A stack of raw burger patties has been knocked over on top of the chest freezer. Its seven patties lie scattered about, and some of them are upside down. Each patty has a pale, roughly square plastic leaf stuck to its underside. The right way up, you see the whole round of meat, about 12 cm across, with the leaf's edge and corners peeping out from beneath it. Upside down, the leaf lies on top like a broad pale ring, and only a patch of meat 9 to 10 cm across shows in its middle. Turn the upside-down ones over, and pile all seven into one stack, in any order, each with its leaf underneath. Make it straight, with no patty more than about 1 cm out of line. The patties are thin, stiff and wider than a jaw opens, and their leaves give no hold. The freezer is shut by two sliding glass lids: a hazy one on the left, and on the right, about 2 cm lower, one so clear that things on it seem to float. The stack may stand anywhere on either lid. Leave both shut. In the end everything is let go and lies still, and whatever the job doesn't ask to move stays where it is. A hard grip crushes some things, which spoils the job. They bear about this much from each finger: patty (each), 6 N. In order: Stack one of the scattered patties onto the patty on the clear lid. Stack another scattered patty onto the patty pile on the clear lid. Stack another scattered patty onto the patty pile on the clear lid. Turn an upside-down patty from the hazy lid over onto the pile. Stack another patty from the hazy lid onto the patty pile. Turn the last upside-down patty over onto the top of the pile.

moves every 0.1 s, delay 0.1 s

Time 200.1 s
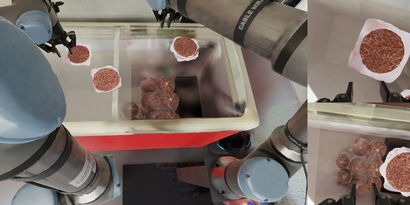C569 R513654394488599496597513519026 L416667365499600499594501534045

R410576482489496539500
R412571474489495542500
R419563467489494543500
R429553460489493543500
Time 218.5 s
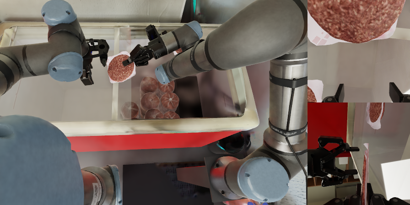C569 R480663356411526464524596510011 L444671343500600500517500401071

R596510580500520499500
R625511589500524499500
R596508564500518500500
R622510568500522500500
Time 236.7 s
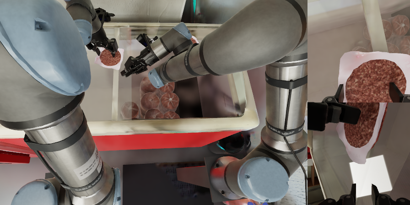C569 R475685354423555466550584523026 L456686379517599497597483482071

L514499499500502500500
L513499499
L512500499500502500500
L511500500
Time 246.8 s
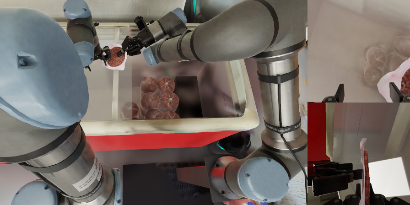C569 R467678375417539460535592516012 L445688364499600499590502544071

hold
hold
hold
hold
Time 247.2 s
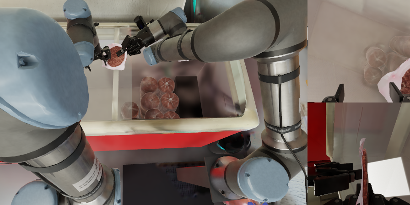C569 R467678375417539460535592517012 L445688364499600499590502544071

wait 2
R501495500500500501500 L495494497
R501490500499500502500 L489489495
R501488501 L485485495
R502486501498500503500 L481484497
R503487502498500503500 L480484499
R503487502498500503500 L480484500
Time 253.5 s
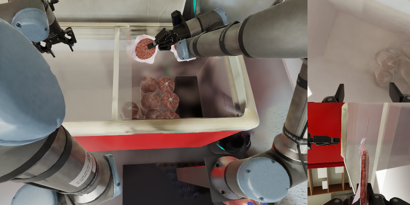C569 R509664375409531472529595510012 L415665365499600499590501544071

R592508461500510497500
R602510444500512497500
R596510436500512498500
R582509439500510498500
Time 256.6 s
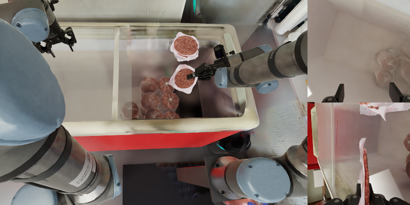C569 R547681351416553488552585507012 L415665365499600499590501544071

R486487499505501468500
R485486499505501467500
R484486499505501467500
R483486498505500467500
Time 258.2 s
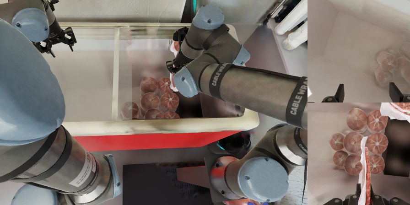C569 R532674349497600499599503513012 L415665365499600499590501544071

R483506498505499467500
R483506498505499467500
R484507498505499467500
R484507498505499467500
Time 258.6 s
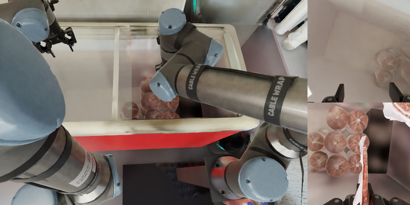C569 R528676349524597503596476513012 L415665365499600499590501544071

R485507498505500467500
R485507498505500467500
R486508498505500467500
R487508498505499467500
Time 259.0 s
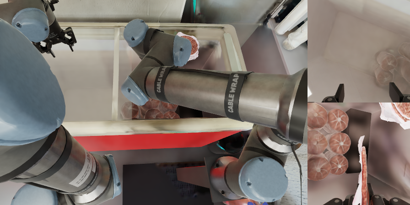C569 R524678348550587506586450511012 L415665365499600499590501544071

R488508499505499467500
R489509499505499467500
R490508499505499467500
R491508499505499467500
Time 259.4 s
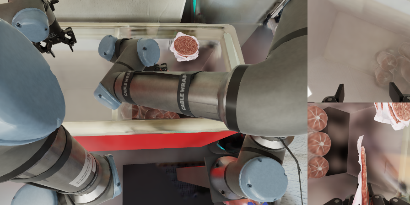C569 R522680348571569509569428509012 L415665365499600499590501544071

R493507499505499467500
R493507499505499467500
R497500500504500472500
R500493500503500476500
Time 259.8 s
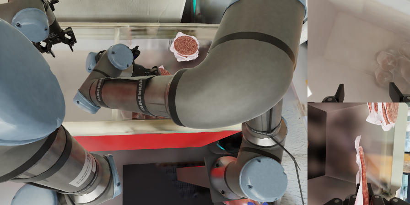C569 R520682348588547512547412506012 L415665365499600499590501544071

R502476501502500482500
R504461501502500485500
R504449501502499487500
R504442501502499489500
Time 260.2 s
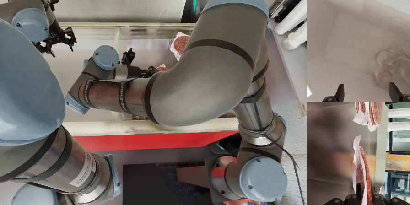C569 R521676348594533512532406504012 L415665365499600499590501544071

R503453500501499492500
R501466500501500495500
R500480500
R500489500
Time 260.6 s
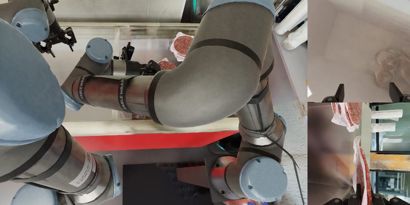C569 R522665348596526513526404503012 L415665365499600499590501544071

R499494500
R499497500
hold
hold
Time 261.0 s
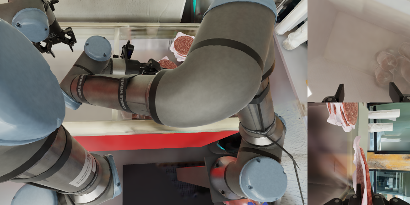C569 R522664348596526513526403503012 L415665365499600499590501544071

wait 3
R506502514499499500500
R521506550499498501500
R544510595499496502500
R569511632499495502500
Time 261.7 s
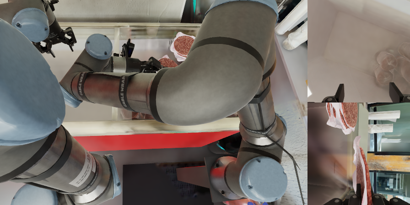C569 R524665355595527514526404504012 L415665365499600499590501544071

R562510614499496501500
R572507616500496500500
R565504593
R549503567
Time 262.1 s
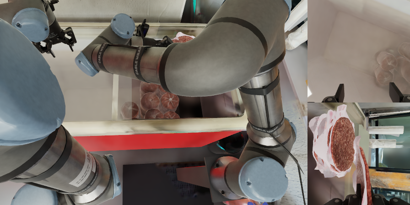C569 R540667384594528517528404505012 L415665365499600499590501544070

R533502543
R519501523
R510501512
R505501506
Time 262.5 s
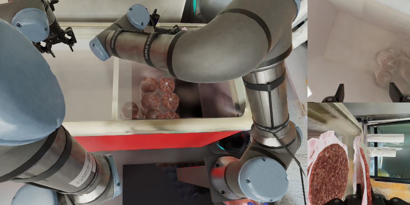C569 R547667393594528518527404505012 L415665365499600499590501544071

R503501503
R502501501
hold
hold
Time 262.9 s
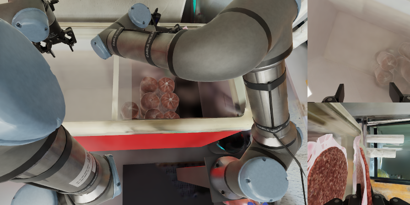C569 R548667394594527518527404505012 L415665365499600499590501544070

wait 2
R500506499500500502500
R500515499499500505500
R500519499499500507500
R500516500499500506500
R500510500499500505500
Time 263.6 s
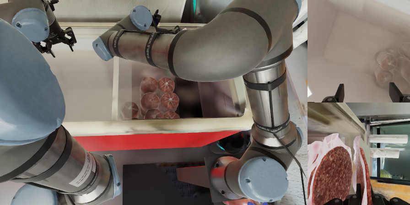C569 R548671394593531518530405506012 L415665365499600499590501544071

R500505500
hold
hold
hold
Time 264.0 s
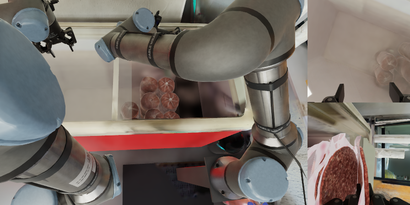C569 R548672394593533518533406507012 L415665365499600499590501544071

R501495500500500500514
R502492501500500500514
R501499500499500508514
R500506500497500516514
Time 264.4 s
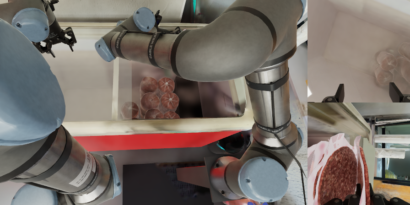C569 R549671394592534518533406507025 L415665365499600499590501544071

R494508499497500518500
R487508498497500518500
R482505497497500516500
R478503496497500514500
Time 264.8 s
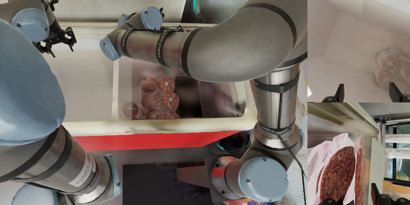C569 R547673394586548516547412509026 L415665365499600499590501544070

R476502496497500513500
R478501496498500511500
R477501496498500510500
R477501495499500508500
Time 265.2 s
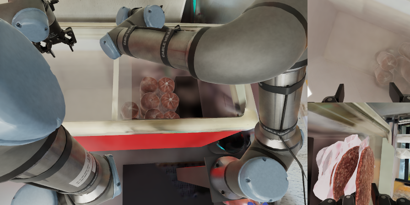C569 R542674393581557515556418511026 L415665365499600499590501544071

R476501495499500508500
R479501496499500506500
R478493496499500506500
R477487496499500505500
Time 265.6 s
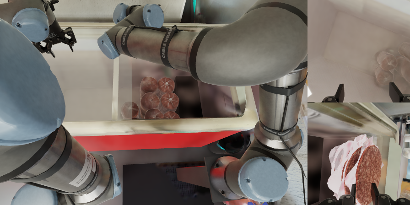C569 R537674392577562514561421511026 L415665365499600499590501544071

R478466496499500505500
R478447496499500506500
R483445497498500512500
R487449498497500519500
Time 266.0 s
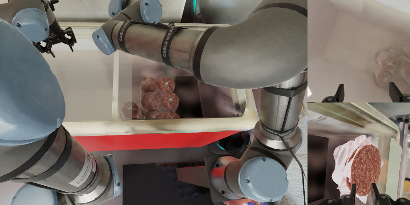C569 R532666391574566514565425512026 L415665365499600499590501544071

R491457498495500524500
R494463500495500528500
R495467499494499529500
R495468499494499530500
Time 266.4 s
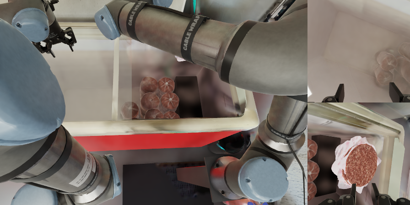C569 R530655391559580511579440515026 L415665365499600499590501544071

R495469499494499531500
R496469499494500531500
R496469499494500531500
R496469500494500531500
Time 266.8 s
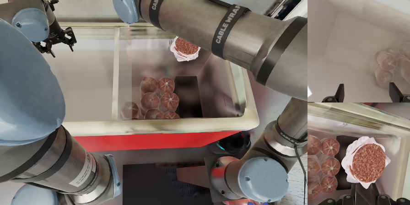C569 R529648390536593506591463517026 L415665365499600499590501544071

R495469500495500531500
R495469500495500531500
R496476500496500524500
R498483500497500516500
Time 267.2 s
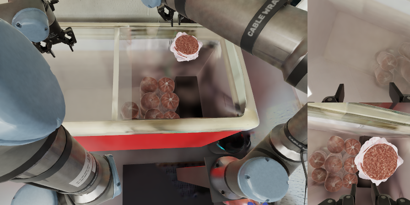C569 R527641390511599502598488518026 L415665365499600499590501544071

R499490500498500509500
R500495499499500504500
R500498500
hold
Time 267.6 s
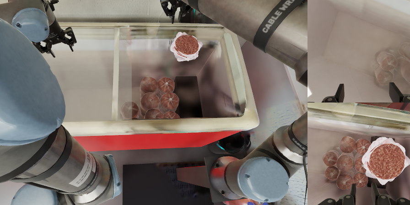C569 R527638390504600501598496519026 L415665365499600499590501544071

hold
hold
hold
hold
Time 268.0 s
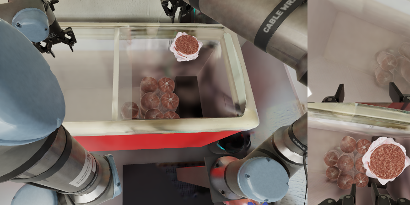C569 R527638390503600501598497519026 L415665365499600499590501544071

hold
hold
hold
hold
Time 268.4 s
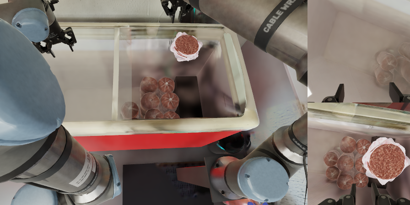C569 R527638390504600501598496519026 L415665365499600499590501544071

hold
hold
hold
hold
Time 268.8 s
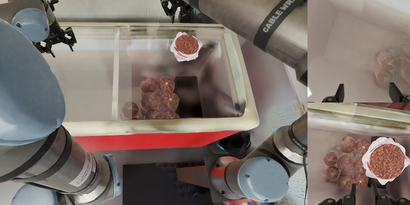C569 R527638390504600501598496519026 L415665365499600499590501544071

hold
hold
hold
hold
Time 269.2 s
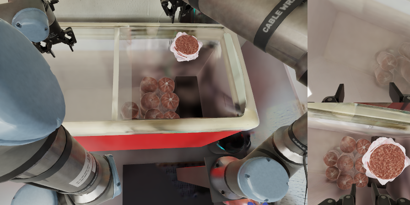C569 R527638390504600501598496519026 L415665365499600499590501544071

done
